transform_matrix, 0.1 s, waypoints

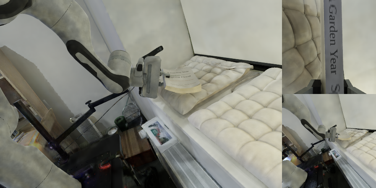R 538 261 154, 88 -22 -43, 41 -11 90, 19. Camera 413 -374 445, -2 90 -43, 91 -17 -39
matrix: 0.240 0.412 0.879 0.538 0.971 -0.105 -0.215 0.261 0.004 0.905 -0.425 0.154; gripper: 0.019

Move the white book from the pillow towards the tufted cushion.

matrix: 0.366 0.423 0.829 0.555 0.930 -0.175 -0.322 0.229 0.009 0.889 -0.457 0.172; gripper: 0.000
